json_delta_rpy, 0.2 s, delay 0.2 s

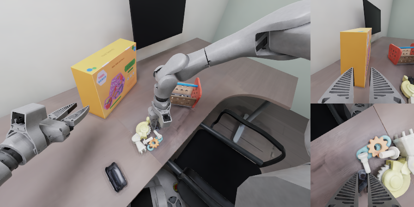R 402 -119 17, 0 0 -100, -10 99 0, 23. L 417 211 216, 87 -34 -35, -37 -93 0, 46. Base. Head -12 48. Camera 48 11 625, 65 -19 -74, -19 -98 9

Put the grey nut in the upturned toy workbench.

{"right": {"position": {"x": -3.9, "y": -2.6, "z": 12.7}, "rotation": {"roll": -0.3, "pitch": 0.5, "yaw": 0.0}, "grip": 0.14}, "left": {"grip": 0.40}}
